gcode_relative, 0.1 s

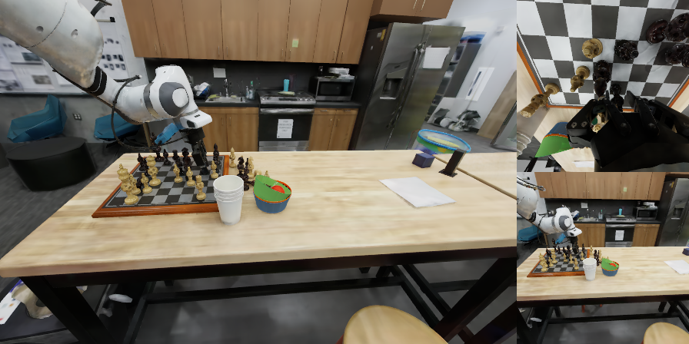R 671 -175 46, 5 -20 -98, 96 29 -1, 44. Camera 36 -457 413, 86 11 -50, 14 -99 3

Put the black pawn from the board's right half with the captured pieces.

G91 G1 X0.0 Y0.0 Z0.0 A0.0 B0.0 C0.0 S43.7
